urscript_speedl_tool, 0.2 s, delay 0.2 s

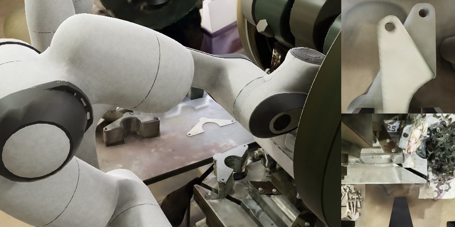R 233 596 614, 1 100 1, 43 1 -90, 78. L -245 821 1223, -2 100 2, 41 3 -91, 40. Camera 906, 0 58 82, 100 1 0

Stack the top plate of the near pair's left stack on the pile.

speedl(in_tool([0.000, 0.000, 0.000, 0.00, 0.00, 0.00]), a=5) # right
rq_move(0) # right
speedl(in_tool([-0.001, -0.003, 0.001, 0.00, 0.00, 0.00]), a=5) # left
rq_move(126) # left
